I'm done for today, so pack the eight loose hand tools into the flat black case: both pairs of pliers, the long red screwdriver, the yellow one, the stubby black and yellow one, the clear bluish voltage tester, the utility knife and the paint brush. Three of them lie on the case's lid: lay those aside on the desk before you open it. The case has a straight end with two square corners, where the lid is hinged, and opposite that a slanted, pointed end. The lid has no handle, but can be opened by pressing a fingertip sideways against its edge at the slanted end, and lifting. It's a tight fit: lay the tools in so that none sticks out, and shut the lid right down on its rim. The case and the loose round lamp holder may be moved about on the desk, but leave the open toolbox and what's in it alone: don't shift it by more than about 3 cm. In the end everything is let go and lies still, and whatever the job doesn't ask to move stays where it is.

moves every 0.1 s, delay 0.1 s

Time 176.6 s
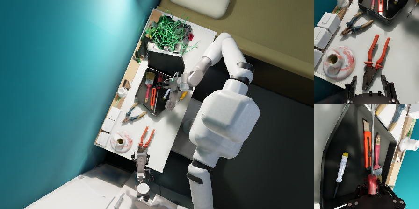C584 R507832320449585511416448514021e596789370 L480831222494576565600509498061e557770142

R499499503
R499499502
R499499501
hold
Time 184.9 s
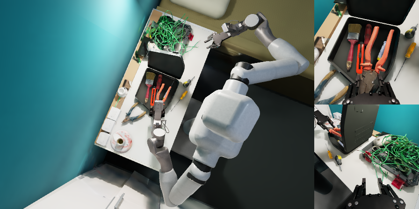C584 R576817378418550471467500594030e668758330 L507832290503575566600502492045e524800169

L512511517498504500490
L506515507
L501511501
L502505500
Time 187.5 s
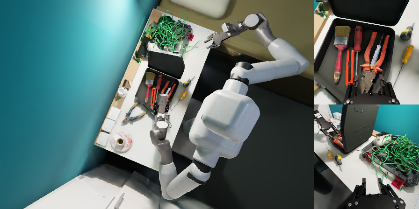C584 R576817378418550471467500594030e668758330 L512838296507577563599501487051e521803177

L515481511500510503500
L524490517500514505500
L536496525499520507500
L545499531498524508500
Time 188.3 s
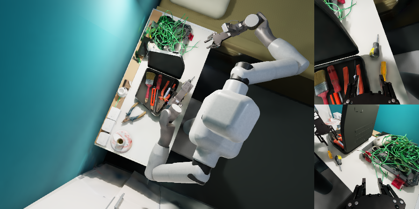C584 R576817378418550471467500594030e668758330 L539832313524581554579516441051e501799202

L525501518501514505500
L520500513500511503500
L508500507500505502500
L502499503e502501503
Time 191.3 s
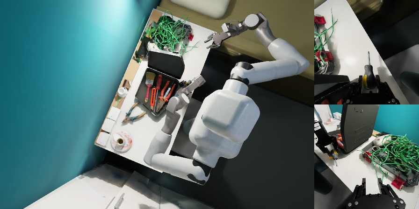C584 R576817378418550471467500594030e668758330 L551836323529582549564522426033e501798218

hold
hold
hold
L492497490499498499490
L484496480499496498490
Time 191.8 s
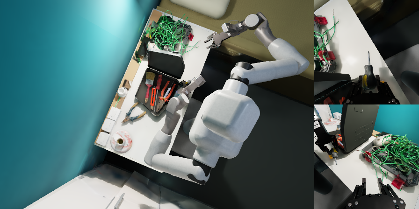C584 R576817378418550471467500594030e668758330 L550835323530582550564521427033e501799216

L467496471499493497490
L458496466498491496490
L445497475498489496490
L441497485498489496490
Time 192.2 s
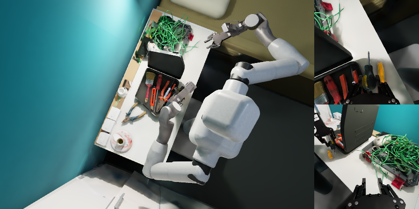C584 R576817378418550471467500594030e668758330 L537833312529581550572516433033e499797203

L433498494498488496490
L430500499497487495490
L427500501498486495490
L428499501498486495490
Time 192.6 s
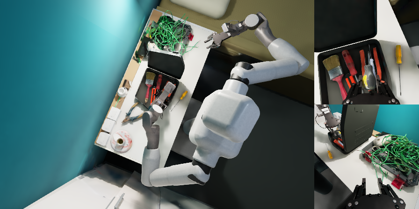C584 R576817378418550471467500594030e668758330 L513833310527581552583508445033e496793195

L435499500499488495490
L442498501499490496490
L457503500499492497490
L469505501500494498490
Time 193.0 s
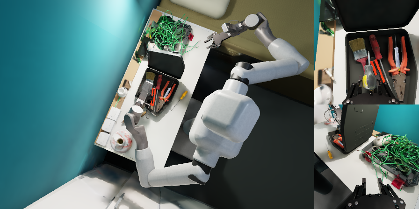C584 R576817378418550471467500594030e668758330 L489833310524580555591501458033e494791195

L486515501500497498490
L495524501
L501525500
L502521499e502502498
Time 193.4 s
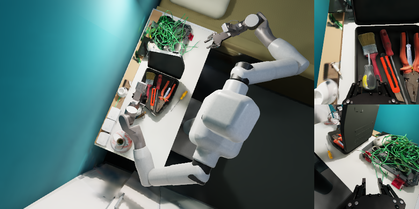C584 R576817378418550471467500594030e668758330 L483839310523580556592500461033e495792196

L501511500e499499498
L500505499
L498500499500500501514
L499500499500500501507
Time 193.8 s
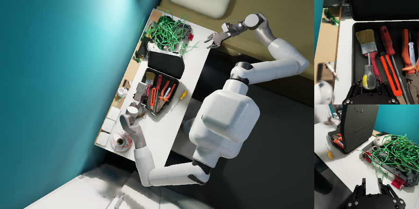C584 R576817378418550471467500594030e668758330 L484843310524580555592499461033e495792196

L499500500500500500505
hold
hold
hold
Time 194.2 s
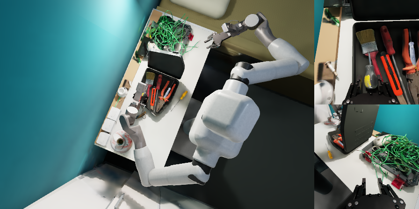C584 R576817378418550471467500594030e668758330 L484843310524580556592500461039e495792196

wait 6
L500488499
L499476498
L496471494498501502500
L492475490496503503500
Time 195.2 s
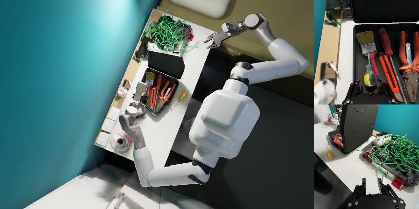C584 R576817378418550471467500594030e668758330 L484838309524580555592499461039e493790196

L486486481490507506500
L480495472484509508500
L473498465480511511500e471449506
L470499461479513514500e473444507
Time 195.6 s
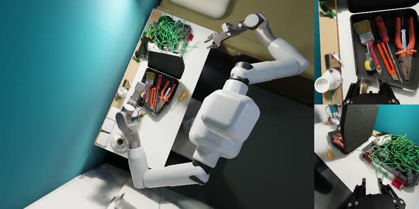C584 R576817378418550471467500594030e668758330 L478834300522590538588499452039e486779197

L466499458478514517500
L468500457478514517500
L470499459480514517505
L469499459480514518505
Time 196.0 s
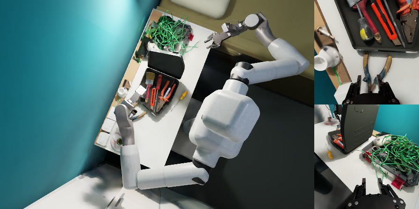C584 R576817378418550471467500594030e668758330 L466834284504600506577501436040e478759200

L474499463483513517505e495458508
L478499467485512515500
L484499475489509511500
L490499483493506508500
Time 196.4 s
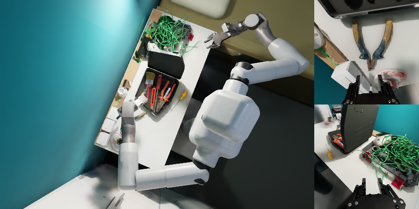C584 R576817378418550471467500594030e668758330 L455834270481597485564501423045e476745202

L496500492496503504500e500485504
L501500497e500488504
hold
hold
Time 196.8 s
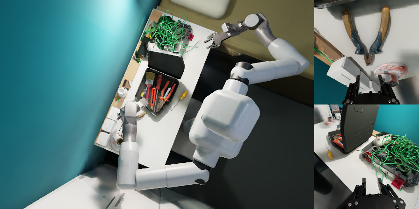C584 R576817378418550471467500594030e668758330 L453834267475595481561501421045e476741204

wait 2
L506514504500499499493
L511527508500499499493
L511524506500500499495
L507519502e500498512
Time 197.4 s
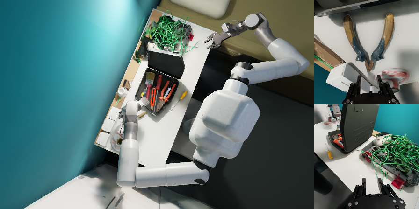C584 R576817378418550471467500594030e668758330 L455839269475595481562501421039e476743206

L503518502e500495513
L500517500
L501516500
L502510500500499499461
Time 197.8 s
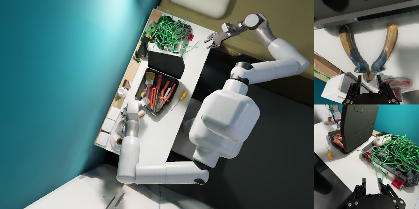C584 R576817378418550471467500594030e668758330 L456846270475595482562501421038e476744210

L502504500500499499461e500497504
L500501500500500500474e500495504
L499500501500501501480
L500500501500500500480
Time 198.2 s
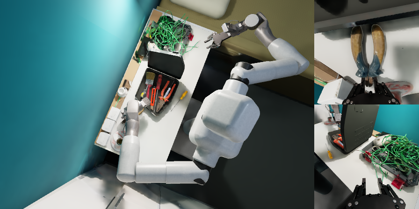C584 R576817378418550471467500594030e668758330 L457848269476595481563500422020e476744211

L500500501500500500480
L500488500
L501477500
L501470500
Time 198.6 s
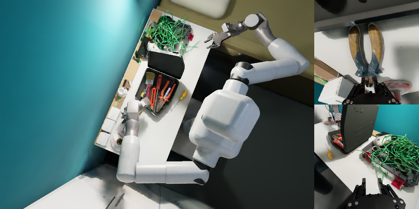C584 R576817378418550471467500594030e668758330 L457846269476595481562500422020e476742211

L501469501e503470499
L501481501e502477501
L497491501
hold
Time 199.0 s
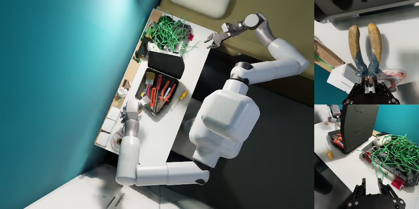C584 R576817378418550471467500594030e668758330 L457837269476595481563500422020e476734210

hold
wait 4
L504498506500507500490
L508495512500513500490
L513493520500522501490
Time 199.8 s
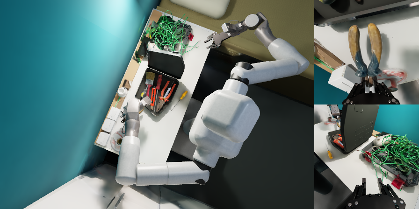C584 R576817378418550471467500594030e668758330 L458836271475595482558500418020e476733211

L516492525500528501490e505480514
L519494526500531500490e505479514
L517495524500531501490
L517499523500530501490
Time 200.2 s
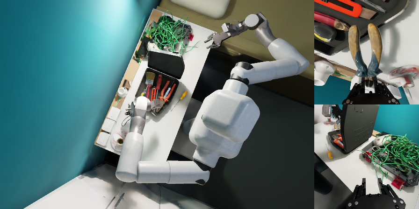C584 R576817378418550471467500594030e668758330 L465834281470595494521501402020e478727215

L520500523500531500490
L519500523499531500490
L519500523499530500490
L519500523500530500490
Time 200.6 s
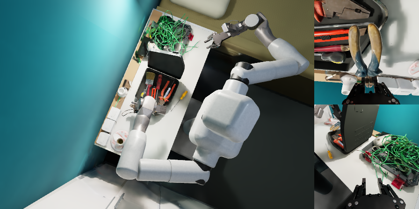C584 R576817378418550471467500594030e668758330 L472834290470595507476500403020e479724218

L519500523500531500490e499503502
L519500522500531500490e499505503
L521500524501530499490
L519499524500530499490
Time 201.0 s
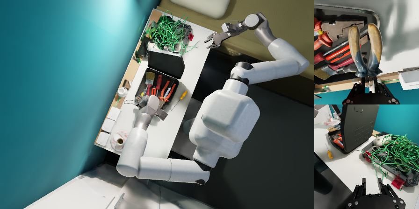C584 R576817378418550471467500594030e668758330 L481834300476595520436500423020e479724221

L518499524500530500490
L517499524500529500490e501505511
L518500524500530500490e501508512
L519500526501530499490
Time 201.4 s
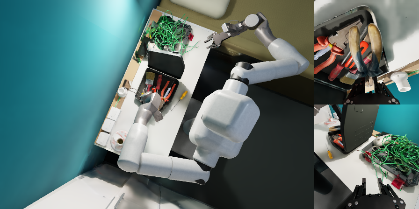C584 R576817378418550471467500594030e668758330 L488834309487595528409500459020e480724226

L520500524500530499490
L518500523500528500490
L518499523500527500490
L515500519500522500490e503511515
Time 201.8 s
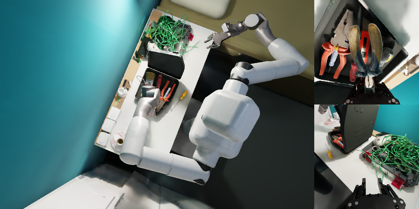C584 R576817378418550471467500594030e668758330 L496834319501595531400500502020e482727232

L511500516500518500490e501512511
L507509509501510499490
L503517504501505499490
L501521499
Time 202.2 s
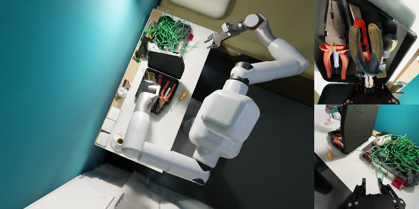C584 R576817378418550471467500594030e668758330 L500836324507595530403499524020e483730237

L500520499
L500511500e497514499
L500505500e497510498
hold
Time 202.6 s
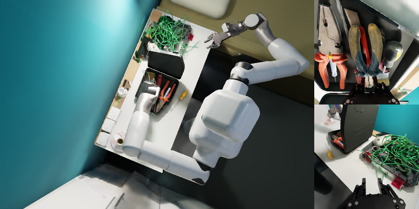C584 R576817378418550471467500594030e668758330 L500842323508595530403500526020e482735238

hold
hold
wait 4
L500500500500500500514
L500500500500500500509
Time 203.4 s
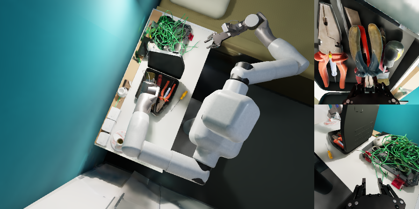C584 R576817378418550471467500594030e668758330 L500842323508595530403500525020e482736237

L500500500500500500507
hold
hold
hold
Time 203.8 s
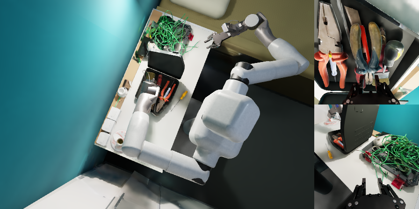C584 R576817378418550471467500594030e668758330 L500842324508595530403500525028e482735237

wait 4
L499487499
L499475498
L502473498498495500500
L506479497497490501500
L512489496495483501500e499506500
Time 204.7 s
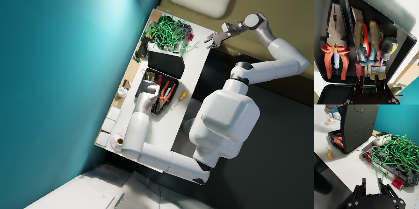C584 R576817378418550471467500594030e668758330 L500834322506596528402500519028e482732236

L516496494493477500500e501508506
L521500493492474498500
L520500494491473499500
L518500494491473499500
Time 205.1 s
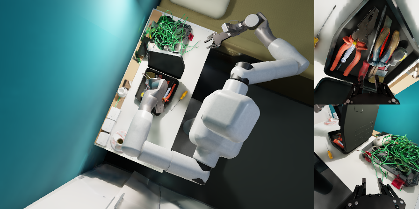C584 R576817378418550471467500594030e668758330 L506832319498598518402502483028e483733238

L516500493491473498500e506506514
L515501492491472497500e503513509
L520501494492471494500
L521500495493472494500
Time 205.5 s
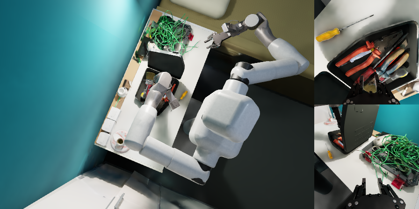C584 R576817378418550471467500594030e668758330 L512833316498600504417500444028e485734244

L518500495494472494500
L519500494495472493504
L519501494495471492500
L519501493496471491500
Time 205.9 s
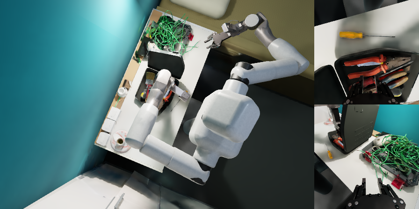C584 R576817378418550471467500594030e668758330 L519833313507600496448500414030e486736245

L519501493497472491500
L519500493498472491500e493504487
L520500493499471490500e492505484
L517500492499471491500
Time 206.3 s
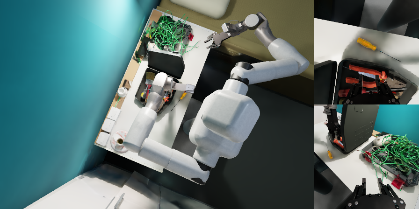C584 R576817378418550471467500594030e668758330 L527833311522598498489501401031e483740240

L518501492500472490500
L520500493502472490500
L520500491503471490500
L521499491504472490500
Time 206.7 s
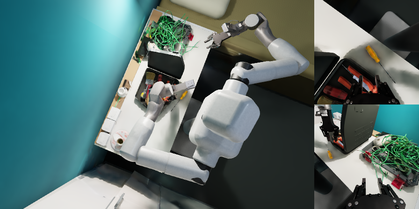C584 R576817378418550471467500594030e668758330 L533833308532594511532501405031e479747230

L522499491505472490500e499551459
L521499492505474491505e506556461
L523499492505476491505
L518499495505481494500
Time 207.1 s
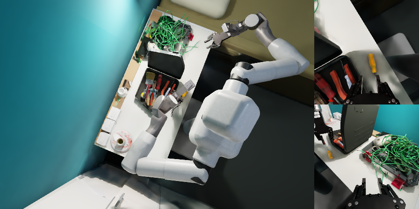C584 R576817378418550471467500594030e668758330 L539833306534589531566501425034e479764215

L516499495504486495500
L510499497502493497500e507514490
L506499498e500500498
hold
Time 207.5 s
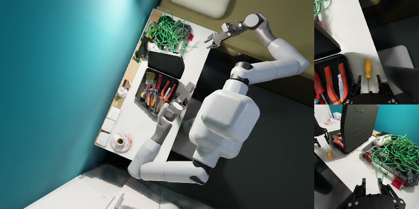C584 R576817378418550471467500594030e668758330 L544833304532586540578500438036e483777207

hold
hold
hold
hold
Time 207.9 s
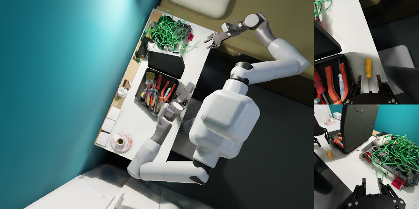C584 R576817378418550471467500594030e668758330 L544833304532586540578500437036e483777208

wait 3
L504513506
L509526511500499500500
L509524508
L507520504
L504520505500499499500e500499508
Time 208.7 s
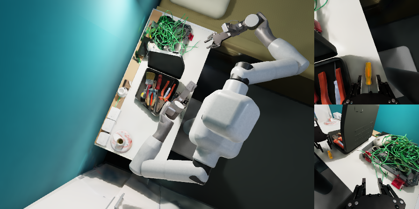C584 R576817378418550471467500594030e668758330 L546841307532586541578501438036e485780211

L504521502e499498508
L501519501
L500510501499500501463
L501504501499500500463
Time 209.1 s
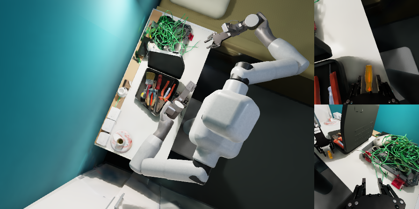C584 R576817378418550471467500594030e668758330 L547847308532585541579500439030e485780213

L501500501500500500476
L500500500500500500482
L500500500500500500482
L500500500500500500482
L500489500
L500478500
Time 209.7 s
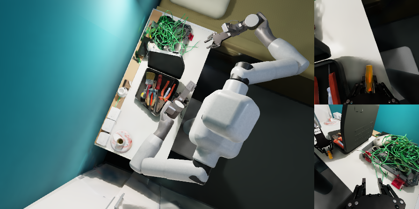C584 R576817378418550471467500594030e668758330 L547848308532586540579500439018e485780213

L499470502
L498470503e492484504
L499481503e493487504
L497493502
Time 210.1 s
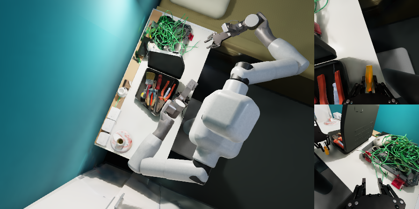C584 R576817378418550471467500594030e668758330 L548838308532586540579499439018e483777214

hold
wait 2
L488496504
L476491509
L455490520501498501490
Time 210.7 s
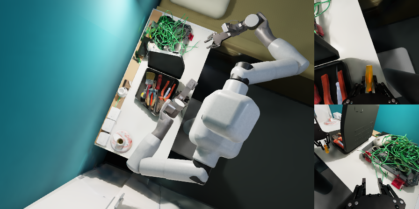C584 R576817378418550471467500594030e668758330 L546836309533586540578499438018e482773215

L443491527501497501490
L435496532500495502490e491470509
L436499533500495502490
L438500534500496502490
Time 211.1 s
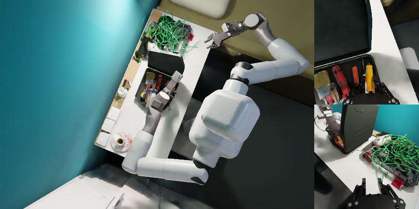C584 R576817378418550471467500594030e668758330 L525833320532585542581499441018e478763217

L438500534500495501490
L443500531500495501490
L448500528500496501490
L462502521500497501490e505503518
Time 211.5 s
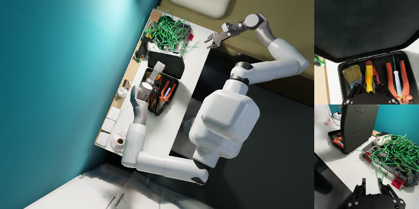C584 R576817378418550471467500594030e668758330 L503833332529585543584500445018e478758224

L471503516e505506514
L489512509
L496520504
L501523500
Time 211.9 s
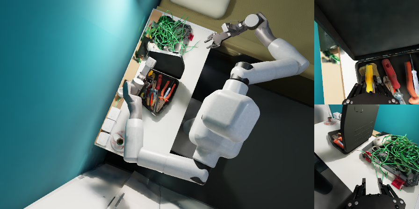C584 R576817378418550471467500594030e668758330 L493836338527585544585501447018e480759229

L501520499
L501511500
L500504500
L500501501500499500514
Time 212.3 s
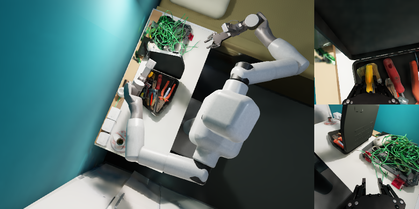C584 R576817378418550471467500594030e668758330 L494842337527586544585500447018e481762230

L500500500500499500508
L501500500500500500506
hold
hold
